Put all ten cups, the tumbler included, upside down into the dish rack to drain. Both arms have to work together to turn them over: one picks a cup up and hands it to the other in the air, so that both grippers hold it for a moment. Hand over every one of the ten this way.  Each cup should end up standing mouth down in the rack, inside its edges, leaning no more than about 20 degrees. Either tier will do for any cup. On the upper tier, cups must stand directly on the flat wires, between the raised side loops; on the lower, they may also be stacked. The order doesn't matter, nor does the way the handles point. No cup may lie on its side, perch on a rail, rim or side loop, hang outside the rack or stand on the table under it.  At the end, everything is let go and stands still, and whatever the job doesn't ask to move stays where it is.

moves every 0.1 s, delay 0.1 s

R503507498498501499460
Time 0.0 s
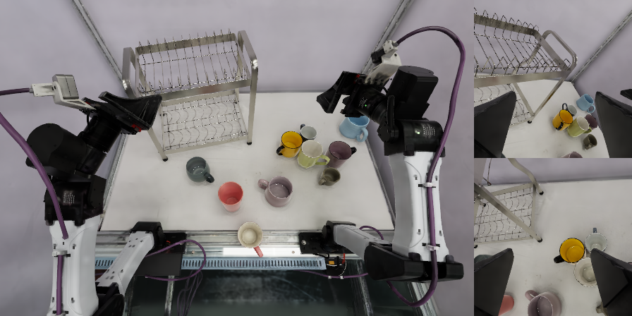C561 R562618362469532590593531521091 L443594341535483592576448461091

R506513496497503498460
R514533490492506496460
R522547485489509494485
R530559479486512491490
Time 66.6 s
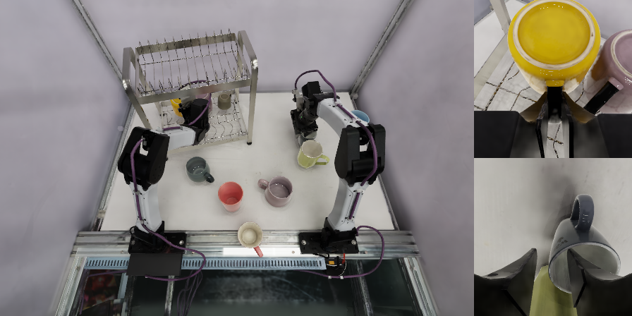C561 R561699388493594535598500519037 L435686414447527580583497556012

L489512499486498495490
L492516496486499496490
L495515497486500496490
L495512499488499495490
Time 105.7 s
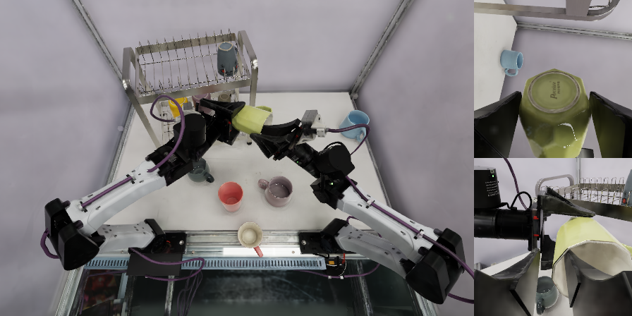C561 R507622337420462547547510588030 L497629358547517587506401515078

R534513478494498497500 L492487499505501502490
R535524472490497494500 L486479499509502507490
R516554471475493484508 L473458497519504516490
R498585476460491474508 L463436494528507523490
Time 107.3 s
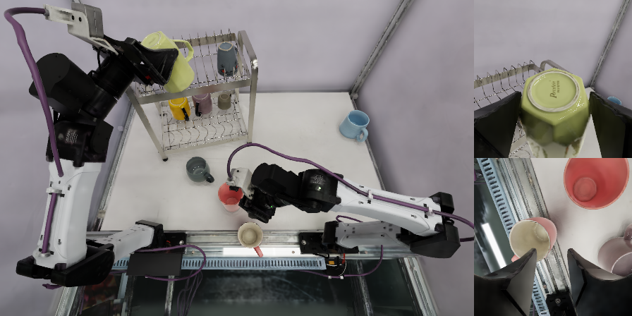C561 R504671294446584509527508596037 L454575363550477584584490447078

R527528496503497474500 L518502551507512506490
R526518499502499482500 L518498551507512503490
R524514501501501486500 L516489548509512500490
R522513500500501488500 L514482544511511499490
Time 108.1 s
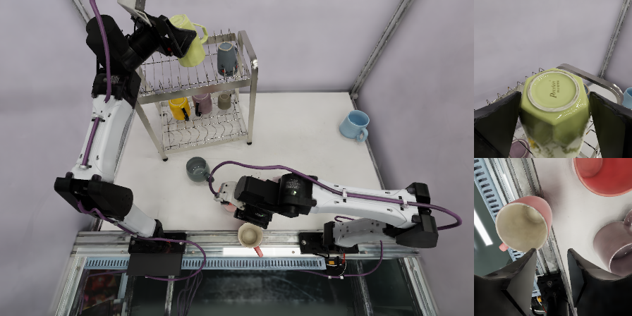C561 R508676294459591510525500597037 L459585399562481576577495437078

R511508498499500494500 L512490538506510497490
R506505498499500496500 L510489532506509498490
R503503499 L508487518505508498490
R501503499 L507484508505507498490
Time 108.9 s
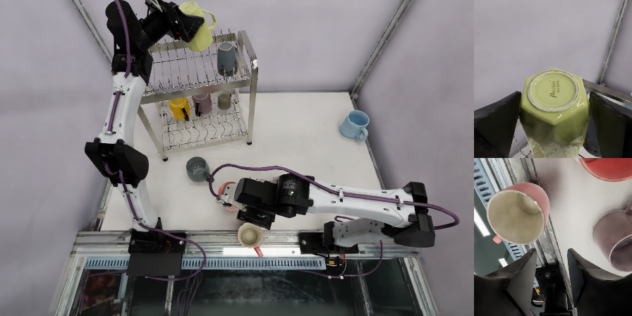C561 R511678294466593510525499597037 L463587417568478569571497429078

L502489495502503498490
L502489495502503498490
L502490495502502498490
L501494497
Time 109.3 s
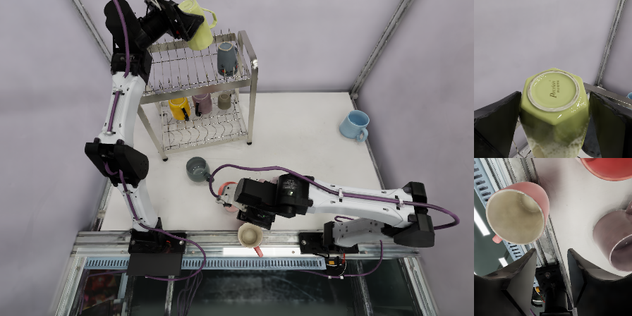C561 R511678293467594510525499597037 L463585416569476568569497428078

L501498499
hold
hold
hold
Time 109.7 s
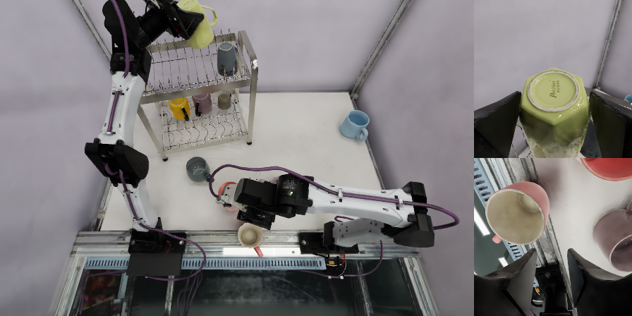C561 R511678293466594510525499597037 L463584415570475567569497428078

L500502501
L500502501
L500503501
L500503501
L500503501
L500503501
L500503501
hold
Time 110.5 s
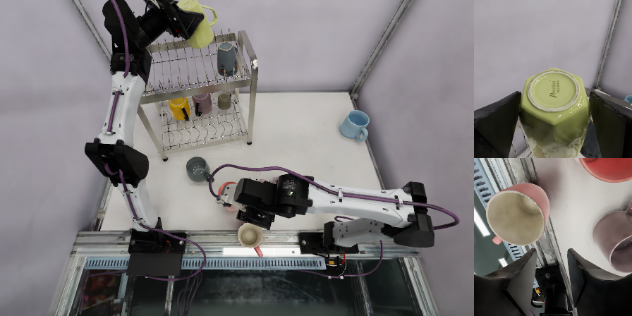C561 R511678294466593510525499597037 L463584416570475567569497428078

hold
hold
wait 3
R498503498503500501500 L500500499502500500490
R495507495506500502500 L501502499503500500490
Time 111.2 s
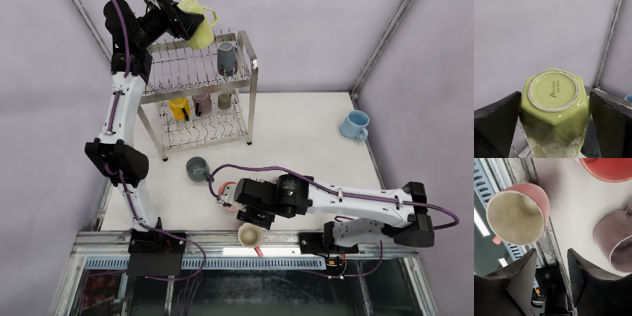C561 R511678293466593510525499597037 L463585416570475567569497428078

R490516493510500503500 L503510500503499502490
R485521496514502505500 L505511498503499503490
R483527505512504505500 L506511497501499506490
R481529512509505506500 L506507495500499508490
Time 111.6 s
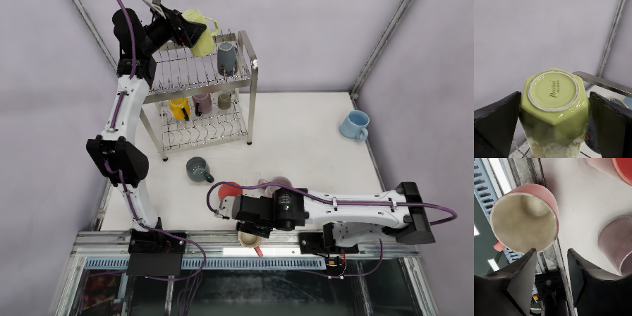C561 R510685289466593514520492598037 L464594419570480569570495428078

R483522515506505505500 L507499493501500507490
R485514514504505505500 L509504494498500508490
R487506513503504505500 L510505495496500508490
R490503512503504505500 L509506496496500508490
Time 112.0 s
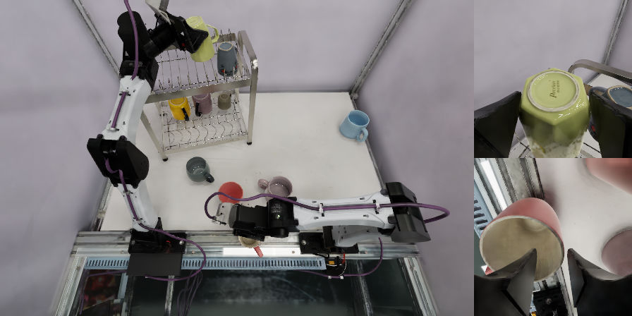C561 R506693290465592518520489597037 L464599420570486570570498429078

R494503510503504503500 L508504497497501506490
R496502509503503502500 L507509499497501505490
R497500508503503501500 L506513501496501504490
R498499508503503501500 L507513502496501504490
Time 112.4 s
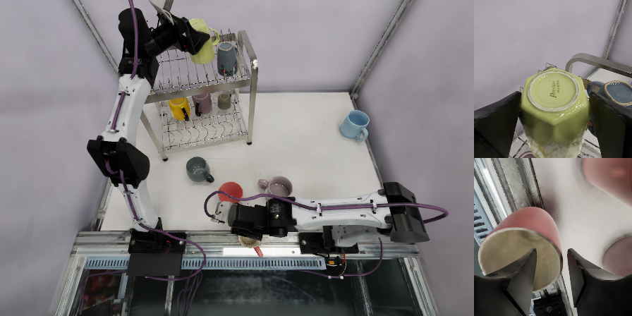C561 R505694291462591519522489597037 L465600419571491570570501429078

R499499508502503500500 L508513502496501503490
R499499508502503500500 L508513502497501503490
R500499507502502500500 L508512502497501502490
R499498505 L507513502498501502490
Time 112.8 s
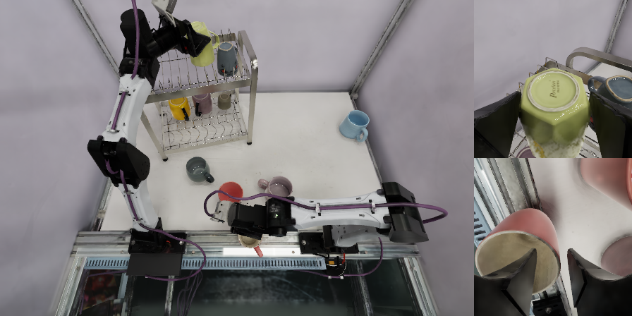C561 R505695292463591521523487596037 L466602419571494571571501429078

R499498502 L506513502497502502490
R499498501 L506512502497502501490
R499498500 L506508501
R499498500 L506507501
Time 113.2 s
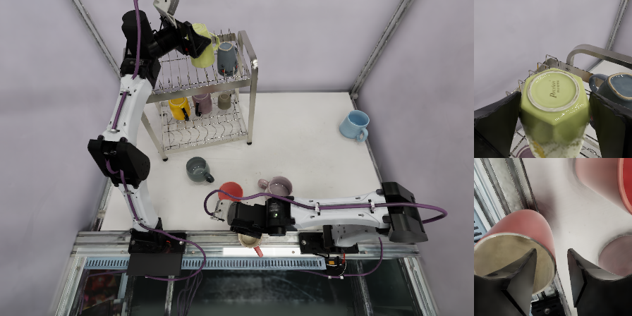C561 R505695293463590522524486596037 L466604419570495571571501429078

R499498500 L506507501
R499498500 L506507501
R499498500 L506507501
R499498500 L505506501
R499498499 L504505501
R499498499 L502502500
R499498499 L500499499
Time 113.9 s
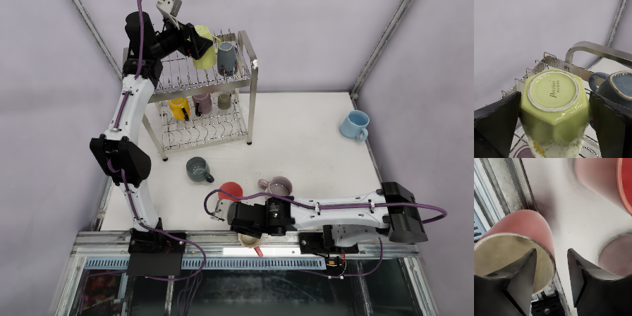C561 R505695293463590522524486596037 L467606420571496570570500429078

R499499499 L500498499
R499498499 L500499499
R499498499 L500498498
R499498500 L500498499
L500498499
L500498499
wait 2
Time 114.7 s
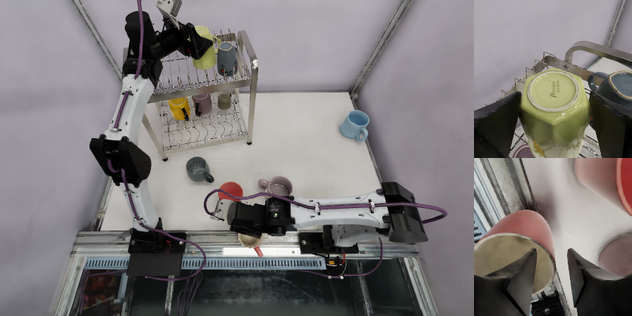C561 R504694293463590522524486596037 L467606420571497570570500429078

hold
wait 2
R500500499500500500462 L500499500501500500514
R500500499500500500462 L500499500501500500514
R500500499500500500476 L499499500501500500513
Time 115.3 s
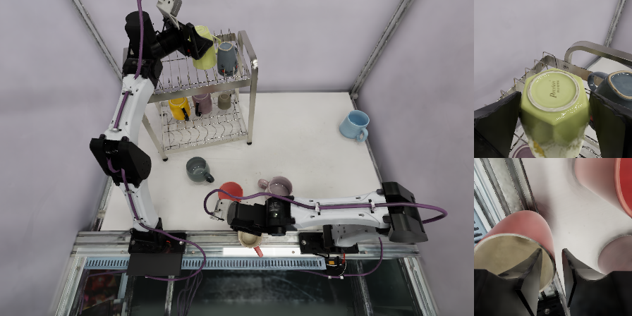C561 R504694293463590522524486596015 L467605420571496570570500429083

R500500499499500500494 L499503500
R499500499500500501494 L499509501497500501500
R499500499500500501494 L499510501496500501500
L499509501497500501500
